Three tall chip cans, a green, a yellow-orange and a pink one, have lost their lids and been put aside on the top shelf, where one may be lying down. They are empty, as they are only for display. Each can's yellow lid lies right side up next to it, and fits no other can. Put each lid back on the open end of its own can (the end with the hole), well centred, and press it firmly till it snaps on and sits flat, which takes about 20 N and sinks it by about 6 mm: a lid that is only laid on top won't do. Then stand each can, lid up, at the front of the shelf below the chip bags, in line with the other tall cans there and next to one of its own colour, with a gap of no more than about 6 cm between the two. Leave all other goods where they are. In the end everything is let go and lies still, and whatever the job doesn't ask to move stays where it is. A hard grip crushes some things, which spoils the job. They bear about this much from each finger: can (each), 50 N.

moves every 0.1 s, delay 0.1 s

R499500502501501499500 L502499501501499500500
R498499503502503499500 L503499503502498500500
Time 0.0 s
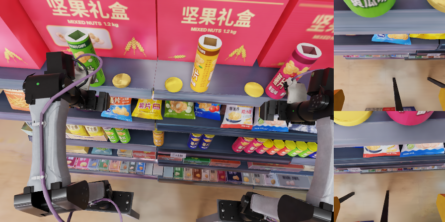C558 R599639335507585551599501486093 L439637346505588547599501489093

R495498508506507498500 L507498506506496501500
R492494512510510496500 L511496510509494502500
R490490517515515494500 L516492513514491503500
R491483520519519492500 L517485517520488503500
R493481523522522491500 L516482519523485504500
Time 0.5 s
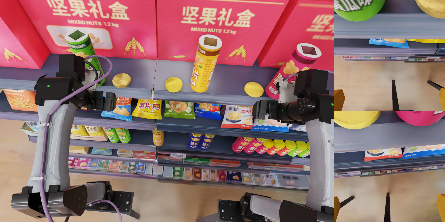C558 R595641338512584553598498480093 L444639348502587550600502492093

R495480525523525491500 L514480522525483503500
R497480525524526492500 L514478525525481503500
R499478525525527492500 L513478525526481503500
R499477525525528492500 L512477525527480503500
R499477525525528492500 L510477524527480503500
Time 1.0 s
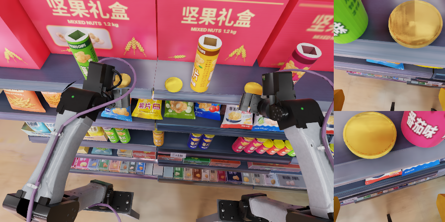C558 R587639347535567565591493458093 L456638355490572568599508506093

R498480526524528492500 L510474523528479502500
R498483525523528492500 L511473523528479502500
R498482523523527492500 L509478525526480501500
R498480522524526492500 L507484527524481502500
R504478521523522493500 L501490527520484501500
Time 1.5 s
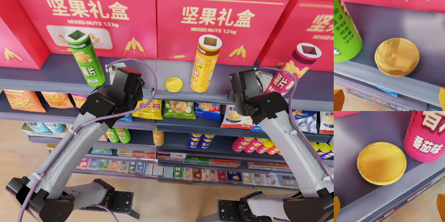C558 R582639357559550564576492436093 L464633361475551582596508525093

R508477520522519494500 L499491525517487501500
R510478515518515496500 L497491520513490500500
R511481513515511497500 L496492516510493500500
R511484511511508498500 L495495513507495499500
R510486510509506498500 L495497511506496500500
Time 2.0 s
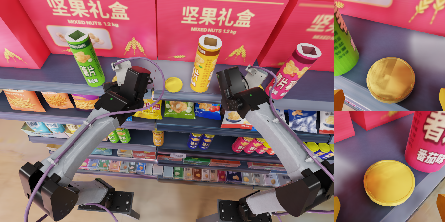C558 R583638363569538562567499426093 L465633368468541585594504534093

R512490509507505498500 L494500511504497500500
R510492508505505497500 L493501510503497501500
R510495507504504497500 L493502510502497501500
R510499507502503496500 L495502509
R509499505501503496500 L496502508
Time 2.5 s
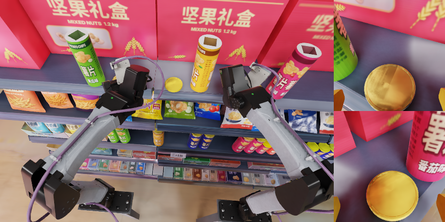C558 R586636366570535562565504424093 L464633370466539585593502536093

R507499504501503496500 L497501506
R505497502501502497500 L498501505
R505498502501502497500 L498501504
R505499501500502497500 L498501504
R505499501500503497500 L498501504
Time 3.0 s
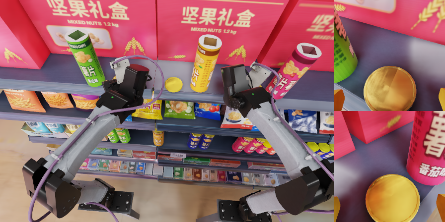C558 R586636366570535562565504424093 L463633371466539585593502537093

R504498500500502497500 L498502503
R503498500500502498500 L499501502
R503498500
R502498500
hold
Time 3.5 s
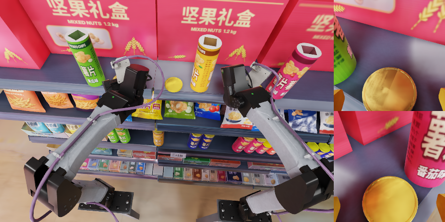C558 R588636366572533561564502423093 L463633372465539585593503537093

hold
hold
R499498500
hold
hold
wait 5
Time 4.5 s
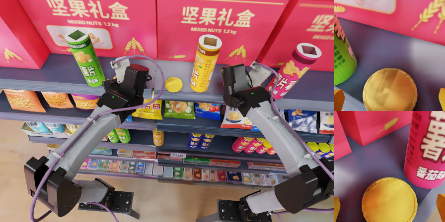C558 R588636367572533561564503423093 L463633372465538585593503537093

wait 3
R501501501 L499500502
R503502502 L497501504
R507504505 L495503509
R510507508 L494504513
R510512510 L496508515
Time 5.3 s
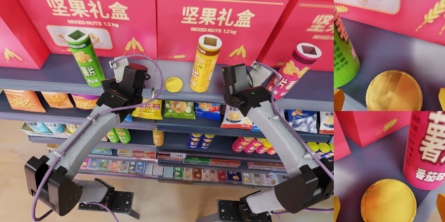C558 R589635367573533560563502422093 L461634373463538584592503539093

R507518511 L499512515500504500500
R503524510499497501500 L503516512500505499500
R500525508499497501500 L505519509500505499500
R498523506498497501500 L507517506499505499500
R497521505498496501500 L507515505499505499500
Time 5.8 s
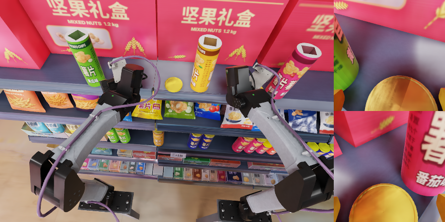C558 R592640369574532559562501421093 L458640377461538584592505540093

R497519504497496502500 L507513504498505499500
R497520503496496502500 L507513502497504499500
R498517503496497502500 L507512502496504499500
R498516502496497501500 L506513501496504500500
R499516502496497501500 L506513501496504500500
